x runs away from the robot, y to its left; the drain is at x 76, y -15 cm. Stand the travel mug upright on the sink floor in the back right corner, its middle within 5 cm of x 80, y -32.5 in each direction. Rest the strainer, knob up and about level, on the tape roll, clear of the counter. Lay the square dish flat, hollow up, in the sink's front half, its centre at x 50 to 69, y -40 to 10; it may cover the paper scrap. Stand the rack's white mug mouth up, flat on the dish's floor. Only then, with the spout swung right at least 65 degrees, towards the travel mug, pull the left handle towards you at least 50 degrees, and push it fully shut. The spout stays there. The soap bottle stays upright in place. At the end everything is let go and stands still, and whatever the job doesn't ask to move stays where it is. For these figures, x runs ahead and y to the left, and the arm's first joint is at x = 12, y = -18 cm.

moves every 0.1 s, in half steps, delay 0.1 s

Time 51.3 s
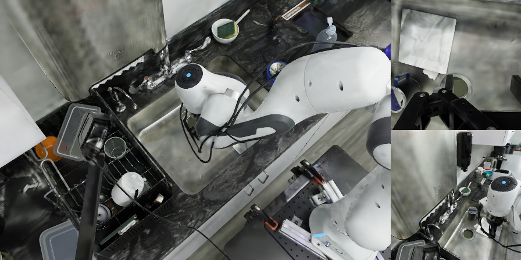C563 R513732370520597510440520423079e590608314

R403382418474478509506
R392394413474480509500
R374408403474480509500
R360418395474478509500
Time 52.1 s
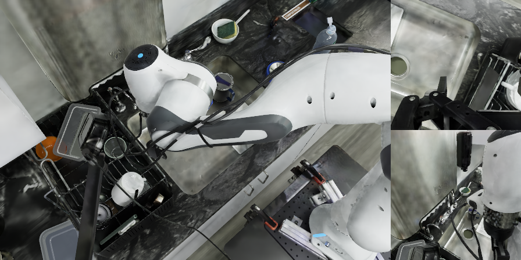C563 R481704337512599491458497409085e586610311

R355562446457470511500
R361584456455470512500
R376588468457472511500
R387584475462474512500
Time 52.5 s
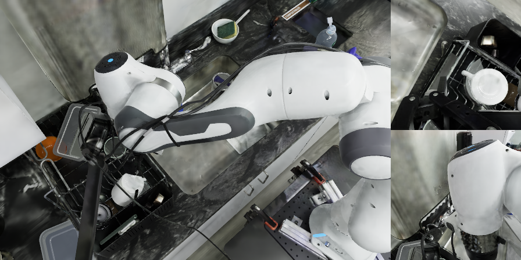C563 R465712328511596475473478406085e573617318

R408564486470482511500
R425544493476486509500
R447522500483492506500
R462508505489496506500
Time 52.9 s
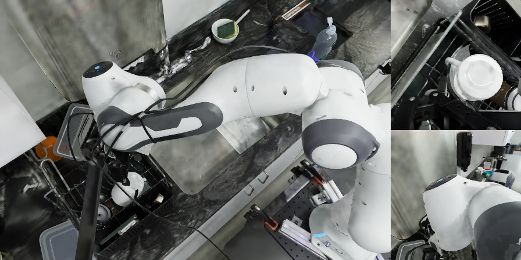C563 R457721325511593465481467407085e564626324

R470502506491500505500
R477502508493500505500
R479504507493500505500
R480508509495500504500
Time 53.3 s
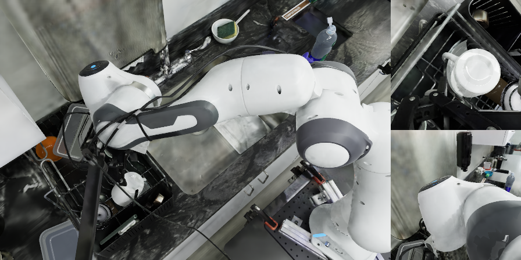C563 R455720324511593464482466408085e562628325

R484510508495502504500
R488508509
R492506507
R496502506
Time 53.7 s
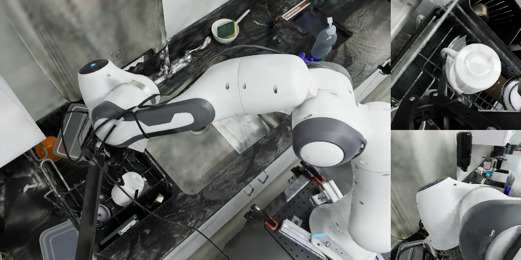C563 R453721325510592462482464408085e561629326

R499498503
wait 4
R503502497500502500500
R505506496497502499500
R509520488495506498500
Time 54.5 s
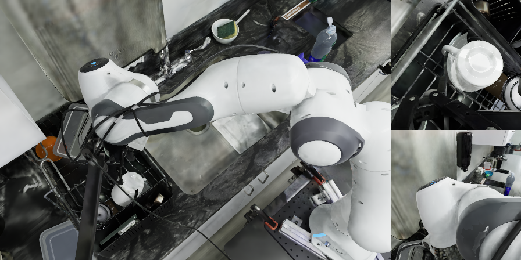C563 R452721325509592461482463409085e561629327

R514532484492508496500
R514548480493506498500
R515558477495506498500
R513558476
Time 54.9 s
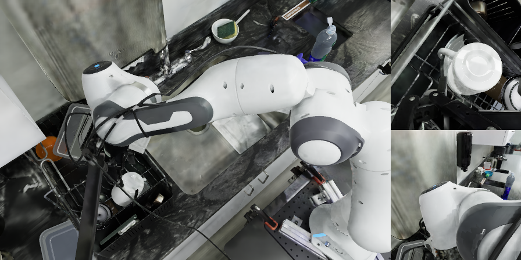C563 R453724323508590458480460410085e561630327

R513554476
R511546477
R509538478
R506528481
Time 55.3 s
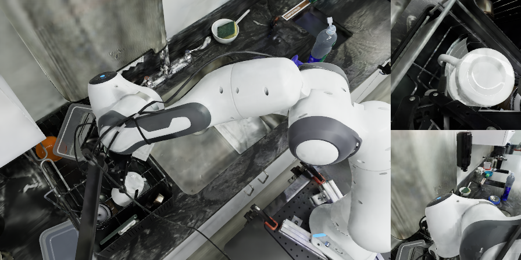C563 R454732321508590457478460411085e560630327

R505522483
R504514488
R505510490
R505510490
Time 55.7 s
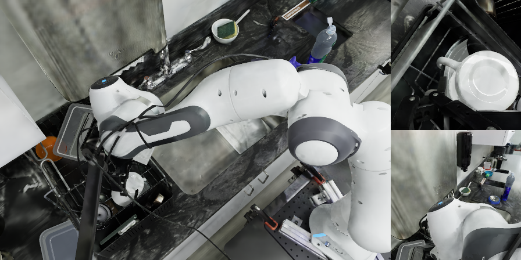C563 R454733320508590457478460411085e560631327

R505508492
R505508492500498500460
R504508492500498500460
R502504495500500500460
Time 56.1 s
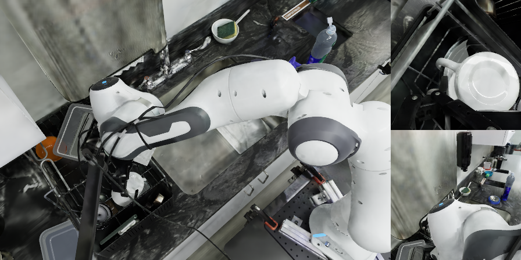C563 R455734319508590457479459411075e560631327

R504504499502500499460
R504504499502500499460
R504504499502500499460
R504504499
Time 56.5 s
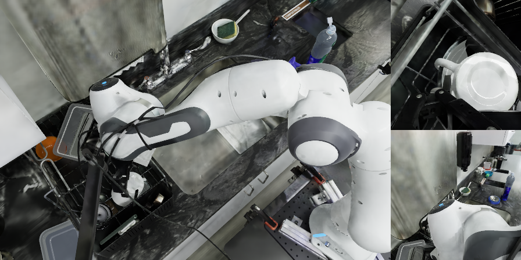C563 R454734319508590457479459411075e560630327

R504504499
R504504499
R504504499
R504498501
R504492501
R504466501
R504440501
R508396505
R515354512
R529324528503506497490
R541308543507512495490
